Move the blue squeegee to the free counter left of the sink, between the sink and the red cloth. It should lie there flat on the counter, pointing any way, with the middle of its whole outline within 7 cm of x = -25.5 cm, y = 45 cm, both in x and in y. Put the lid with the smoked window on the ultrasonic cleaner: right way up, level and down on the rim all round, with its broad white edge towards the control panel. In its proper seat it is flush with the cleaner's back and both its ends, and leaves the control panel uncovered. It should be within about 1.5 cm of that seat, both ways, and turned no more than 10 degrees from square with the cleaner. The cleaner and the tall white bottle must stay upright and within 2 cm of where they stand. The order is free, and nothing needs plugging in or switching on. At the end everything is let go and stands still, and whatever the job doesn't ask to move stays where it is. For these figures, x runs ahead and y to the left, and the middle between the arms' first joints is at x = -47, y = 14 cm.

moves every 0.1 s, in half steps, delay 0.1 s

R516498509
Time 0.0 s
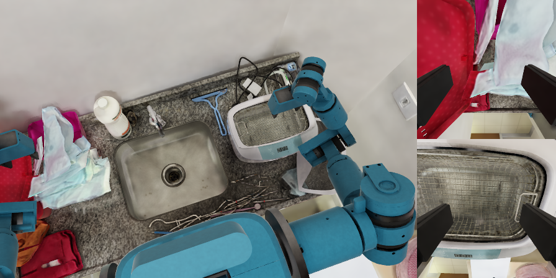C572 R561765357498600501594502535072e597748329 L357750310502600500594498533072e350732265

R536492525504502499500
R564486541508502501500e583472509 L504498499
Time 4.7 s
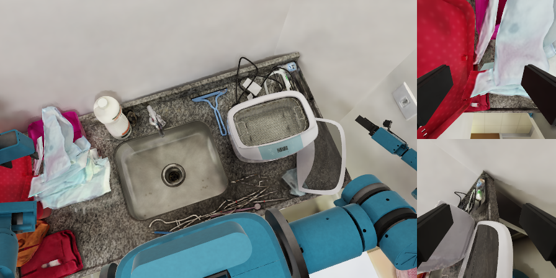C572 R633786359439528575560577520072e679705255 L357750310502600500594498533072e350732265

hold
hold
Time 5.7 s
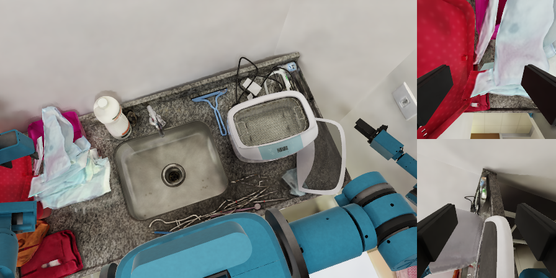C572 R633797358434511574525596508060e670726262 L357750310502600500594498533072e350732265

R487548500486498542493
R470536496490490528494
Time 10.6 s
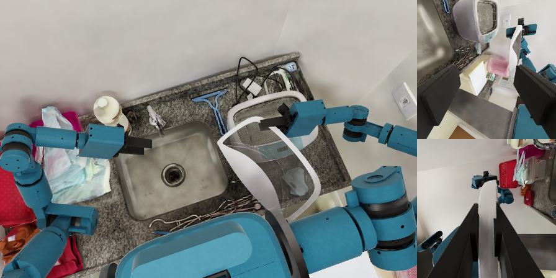C572 R529727330405487472490599487010e660721307 L458724313590543502543410503055e389750268

R424502487499450502492 L570482487499508478500
R430506489500452500492 L559482488497508482500e496510488
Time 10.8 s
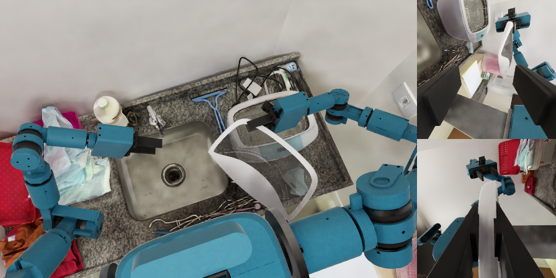C572 R521727329412486454492599485010e648726319 L465722313593536500536407501055e392751267

R432508490501454498492 L546486488496506486500e473506491
R441502489498458499492 L540492488498506487500
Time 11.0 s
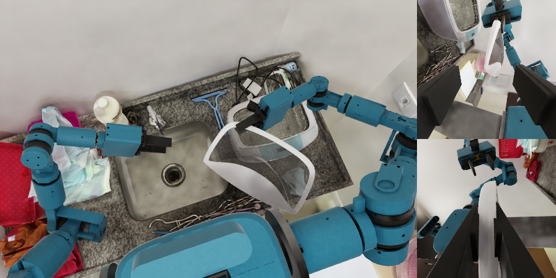C572 R514728327422486439495599484010e635728330 L470720313595531499531405500055e393752266

R449502489498464499492 L544488489498506487500
R465504492498476499492 L544486487496506486495e483504494
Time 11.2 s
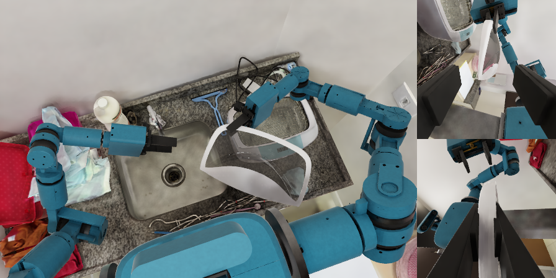C572 R509728326431486429497599483010e623728337 L475719313596527498527404498055e394753265

R474502496498484499492 L544486487496506486495e470504494
R487500500499492497492 L523498487496504494500
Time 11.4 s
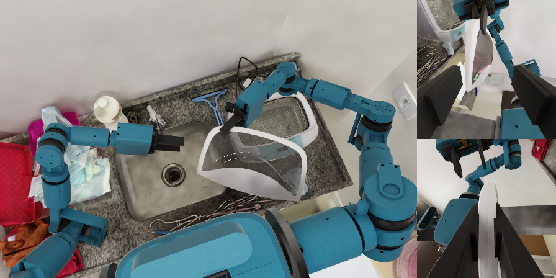C572 R507729326436486425498599483010e616728340 L479718313598522497522402497051e393753265

R496498501 L506500487494502498500
L501500490494502498500
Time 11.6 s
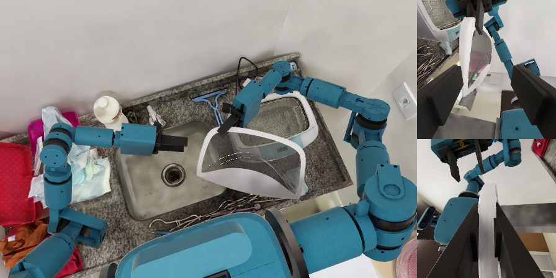C572 R506729325436486424498599483010e615728340 L480718313598521497521402498050e393754265

L501498490
L502498488
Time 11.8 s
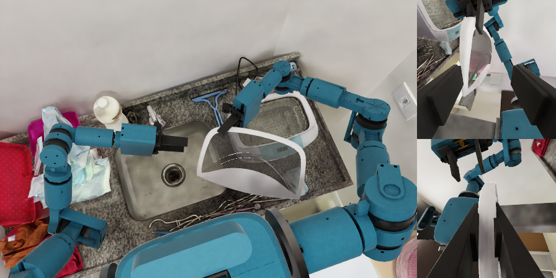C572 R506729325436486424499599483010e615728340 L480718313598521497521402498050e393754265

L502498488
L502500494
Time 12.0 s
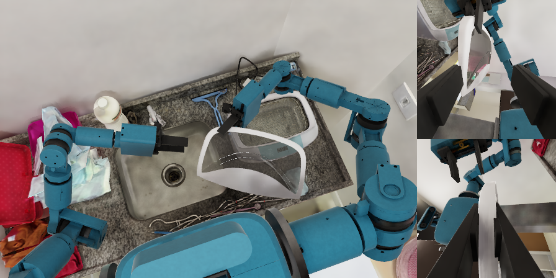C572 R506729325436486424499598483010e615728340 L480718312598521496521402499050e393754264

hold
hold
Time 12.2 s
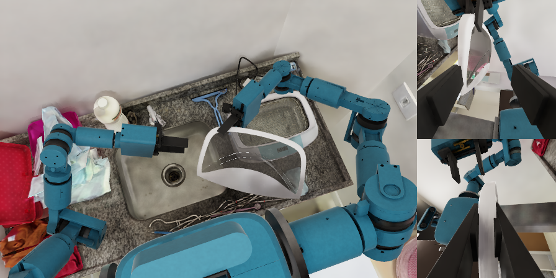C572 R506729325436486424499598483010e615728340 L481718312598521496521402499050e392754264

hold
hold
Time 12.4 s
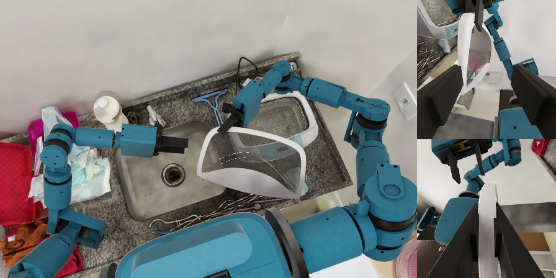C572 R506729325436486424499598482010e615728340 L481718312598520495520402499050e392754264

hold
L503508499501500492500
L507516498499500485500
L511530497497500476500e496536448
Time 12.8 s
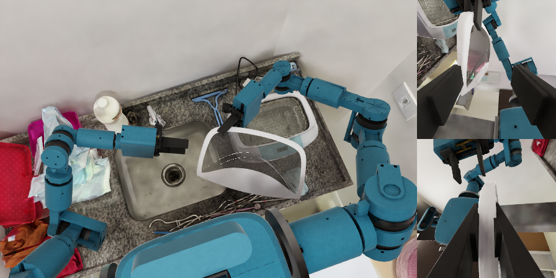C572 R506729325436486424499598482010e615728340 L481720312599515495515401499050e393757260

L516538497497500465500e499544434
L520546496495500465493
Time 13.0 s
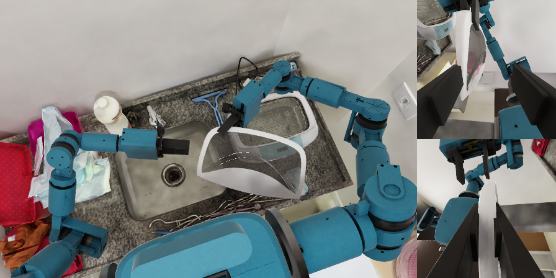C572 R506729325436486424499598482010e615728340 L483723311600502495502400499050e394761254

L527542496496500467493
L537524496496500480494e521518469
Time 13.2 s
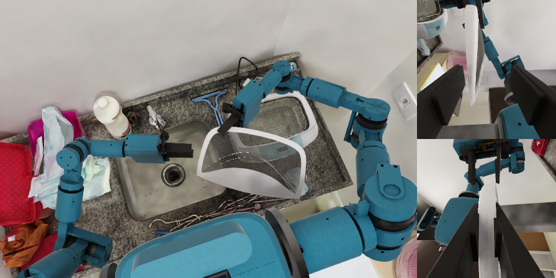C572 R506729325436486424499598482010e615728340 L486728311599489495489401500045e397765248

L547512497497500491500e503506491
L539506496
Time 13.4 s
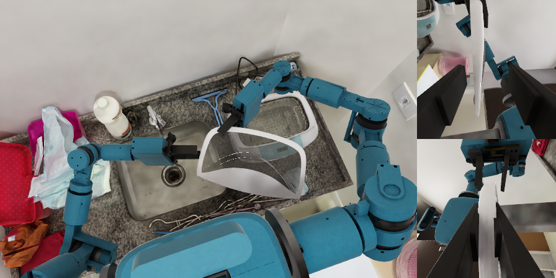C572 R506729325436486424499598482010e615728340 L491729311599485495485401501042e399766246

L528500497
L515498499500500500460e490498505
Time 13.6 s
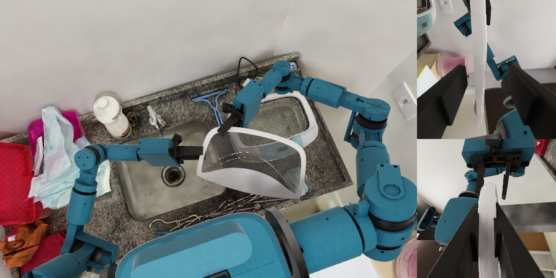C572 R506729325436486424499598482010e615728340 L494729310599484495484401501041e399766247

L504500499500500500460e482498504
L501502498499500502471
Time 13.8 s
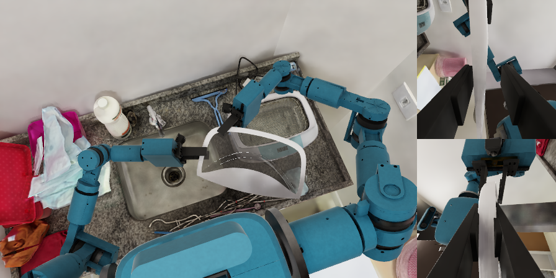C572 R506729325436486424499598482010e615728341 L495729310599484495484401501013e399766247

L500500500500500500487
L500500500500500500494
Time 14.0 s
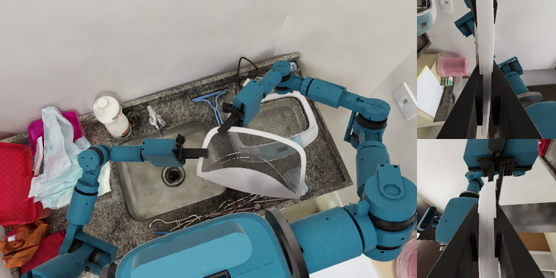C572 R506729325436485424499598482010e615728341 L495730310599484495485401502006e398766247

L500500500500500500494
L500500500500500500494
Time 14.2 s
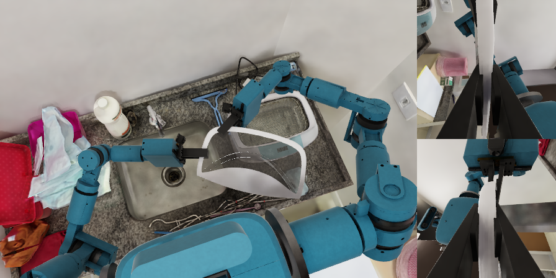C572 R506729325436485424499598482010e615728341 L495730310599485495485401502006e398766247

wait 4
R500500500500500500514
R499500502500500500508
R499500504502500501517
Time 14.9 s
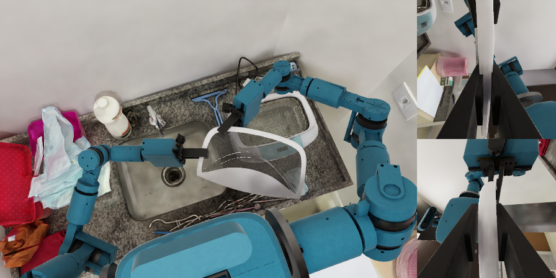C572 R506729325437486424499598482020e615728341 L495730310599485495485401502006e398766247

R501500504502500501513 Le468494508
R504500525500500500508 Le463492511
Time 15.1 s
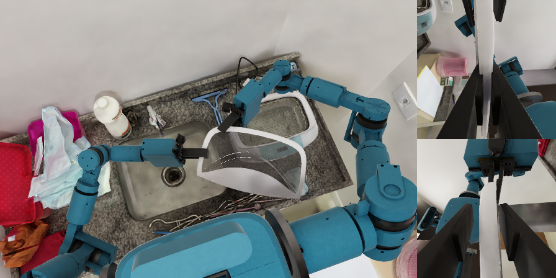C572 R506729326436486424499598483033e614728341 L495729310599484496484401502006e396765247

R506500546e477502507 L498504499
R523486569507506498508e497484509
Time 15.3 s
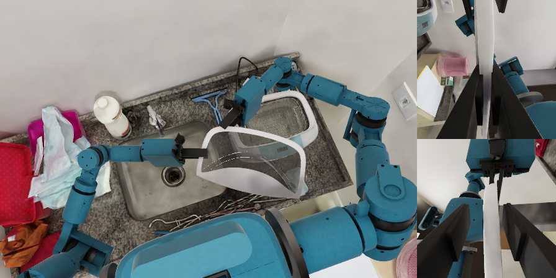C572 R507729331437486424499599483035e613727342 L495730310599485495485401502006e394765248

R540472587513512498507
R567462584523520493509 L511510516500492500494e481498500
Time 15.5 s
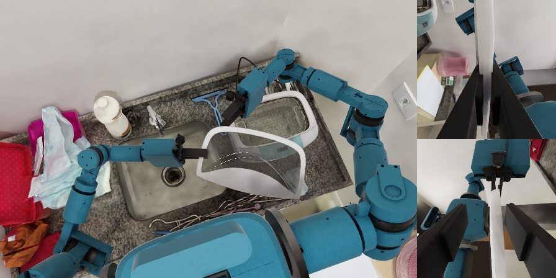C572 R511726339434490426500599487042e615724343 L495730310599485495485401502006e394765248

R584456570530526487507 L525520534500482500494e494504494
R601476563530528479509 L543538554502472501494
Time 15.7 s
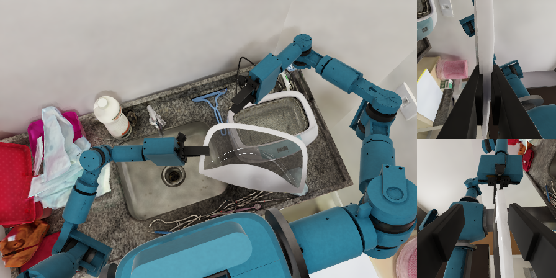C572 R520721347427502432504600498049e625717342 L497732315599485502485401500006e395765247

R612500556528530472507 L558550574502462501494
R613514553524530466508e604456446 L561554577498460499494
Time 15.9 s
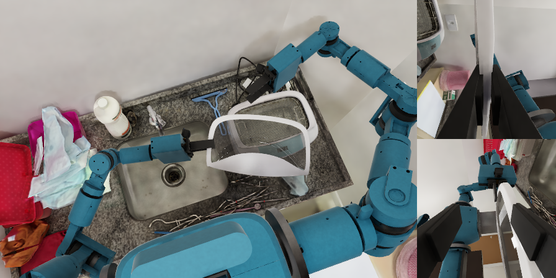C572 R532722354421517442515598508055e637710338 L504737323597485517486401497006e401767244

R613524546523530463506e589466443 L558558574499462497494e554510476
R612530544523530463508 L545570561500470500494e536504487
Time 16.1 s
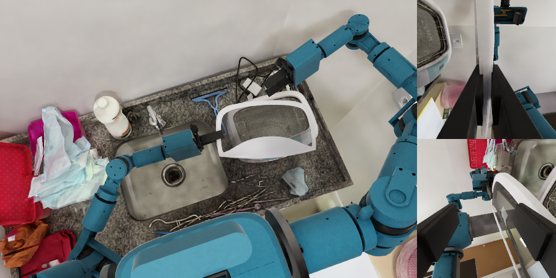C572 R544724359418534453531594514061e647705333 L510743332593484532485401494006e407768241

R611534541521528463506 L535582547499476502494
R596528534517524468506 L516580533500484500494
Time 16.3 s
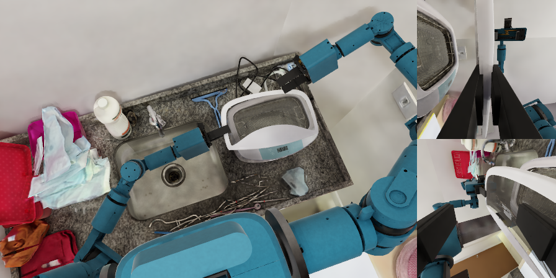C572 R556728363420549465546587518067e655701327 L514752337590485540487401492006e412769239

R583524530515522473500e540488456 L503582518498494499494e508498501
R556516521510516482500e523506470 L496562513e490496511
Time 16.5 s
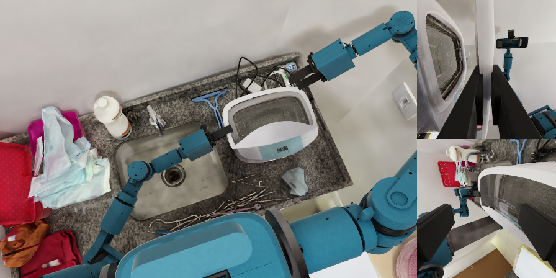C572 R565731367423559475556581518071e660699322 L515761339589484542486401492006e415769239

R536510512506510487500 L495542509498498499494
R519506506504504493500 L496520505
